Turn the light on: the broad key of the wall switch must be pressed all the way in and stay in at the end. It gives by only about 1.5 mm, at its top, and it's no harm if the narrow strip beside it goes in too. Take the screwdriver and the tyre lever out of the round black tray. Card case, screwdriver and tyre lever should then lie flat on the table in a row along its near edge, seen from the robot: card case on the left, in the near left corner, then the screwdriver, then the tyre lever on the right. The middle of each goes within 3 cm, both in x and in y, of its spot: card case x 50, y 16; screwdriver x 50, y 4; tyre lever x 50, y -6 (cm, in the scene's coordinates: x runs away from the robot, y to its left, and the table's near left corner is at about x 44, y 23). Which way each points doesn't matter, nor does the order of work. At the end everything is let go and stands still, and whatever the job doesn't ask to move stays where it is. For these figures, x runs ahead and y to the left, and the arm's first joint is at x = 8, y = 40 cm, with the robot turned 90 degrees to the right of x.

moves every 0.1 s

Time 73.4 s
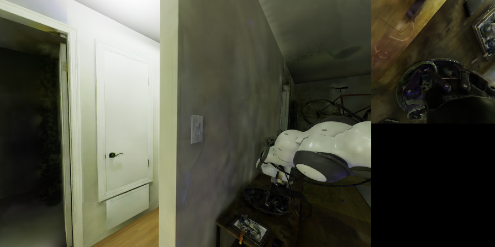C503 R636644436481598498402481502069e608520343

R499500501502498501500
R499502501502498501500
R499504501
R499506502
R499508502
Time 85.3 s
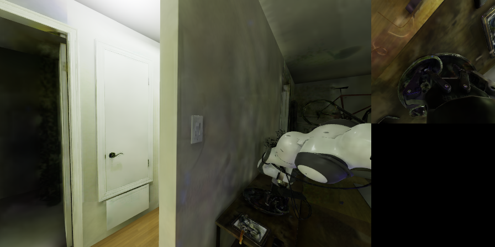C503 R639646440481598501402481500069e611522345

R509506497
R509506497
R509506497
R509506497
R509506497
R509506497
R509506497
R509506497
R509506497
R509506497
R506504498
R504502498
R502500498
R501498497
R500496496
R499495494
R498496492
R496496489
R496497488
R497497488
R499496489
R501495491
R502495492
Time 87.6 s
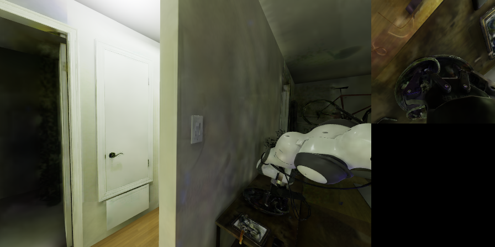C503 R638646439481598500402481499069e610522344

R503495493
R502495494
R501494497
R500495498
R499496499
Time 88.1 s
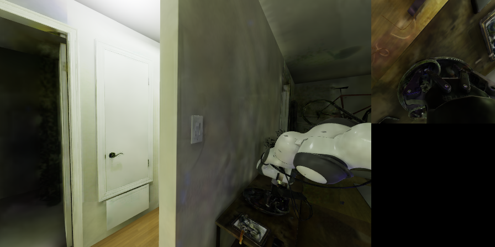C503 R639645437483599500401483500069e608521343

R499497500
R498498501
R498499501
R497499502
R497499502
R497499502
R498499502
R498500501
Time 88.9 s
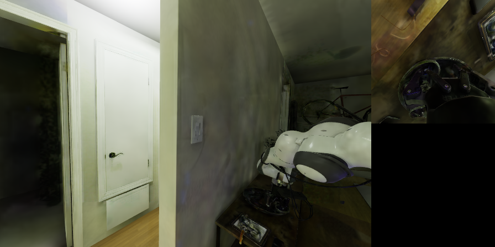C503 R638645437483598500402483500069e608520343

R499500501
R499502501
R499504500
R500506500
R500507500
R501508500
R502509500
R502509500
R502509500
R502509500
R502509500
R502509500
R502509500
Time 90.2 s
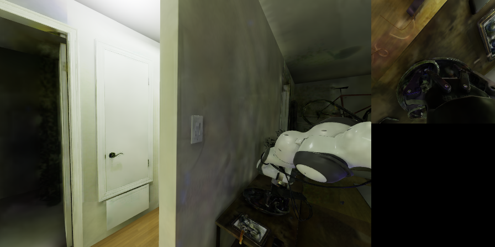C503 R638645437482598500402482500069e608520343

R503509499
R503508499
R503508498
R503507498
R503507498
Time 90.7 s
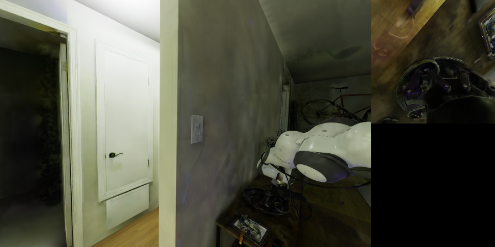C503 R638646438482598501402482500069e609521344

R503507497
R503506497
R503506497
R503506496
R503505496
R503505496
R503505496
R503505496
R503505496
R505505497
R506504498499500500500
R507504499
R509503499499500501500
R509503500
R509502500
R509502501
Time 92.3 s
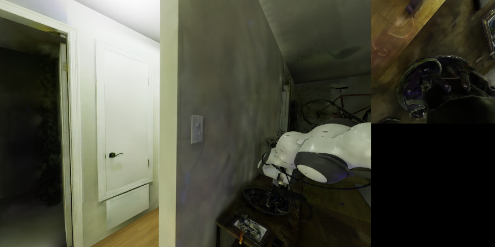C503 R639647439481598501402481500069e610521344

R509502501
R509501501
R509501501
R508500500
R507500500
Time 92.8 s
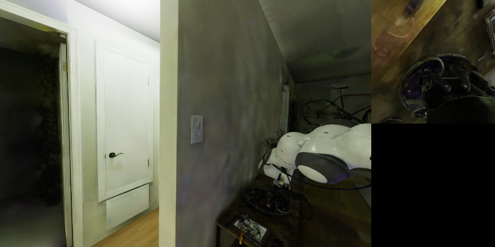C503 R641647439480598501402480501069e611522345

R506500500
R505500500
R505500500
R505500500
R505500500
R505500500
R505500500
R505500500
R505500500
R505500500
R505500500
R507500500
R509500500498497500500
R511500500498497500500
R513500500498497499500
R515500501498498499500
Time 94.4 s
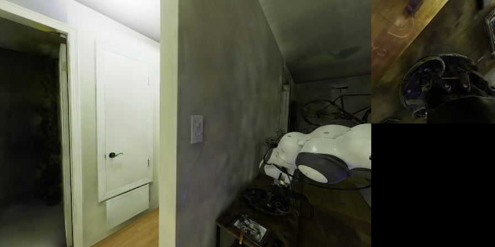C503 R641647439479598501402479500069e612522345

R515500501
R516500502
R516500502498498498500
R514500501498498498500
R512500500498498498500
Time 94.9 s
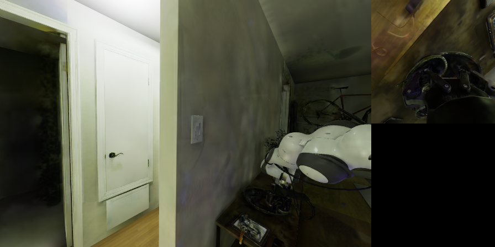C503 R644647440479598501402479500069e614523346

R511500499498498498500
R510500499498498498500
R510500499498498498500
R510500499498498498500
R510500499498498498500
R510500499498498498500
R510500499498498498500
R510500499498498498500
R510500499498498498500
R510500499498498498500
R510500499498498498500
R507500499498497498500
R504500499498497498500
R502500498498497498500
R499500498498496498500
R497500500498496498500
R496500501498497498500
R494499502498497498500
R493499503498497498500
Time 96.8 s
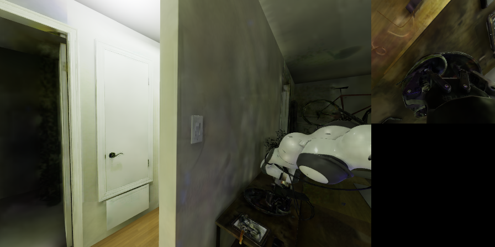C503 R643647441479598501402479499069e614523346

R492499504498497498500
R492499505498498498500
R493498504498498498500
R493498504498499498500
R493498504
R493498504
R493498504
R493498504
R493498504
R493498504
R493498504
R493498504
R493498504
R493498504
R493498504
R492498505
R490498506
R489498507
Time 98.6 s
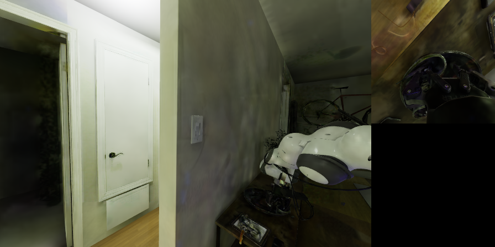C503 R643647441479598501402479498069e614524346

R488497508
R486497509
R485497510
R485497510
R486497509
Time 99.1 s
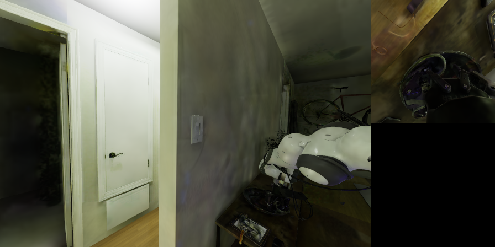C503 R642647441480598500402480498069e614524346

R487497508
R488497508
R488497507
R488497507
R488497507
R488497508
R488497507
R488497507
R488497508
R488497507
R488497507
R491497504
R495497501
R497496498
R500494495
R499489494
R499483493
R501474493
R502465492499501498500
R507456494499503498500
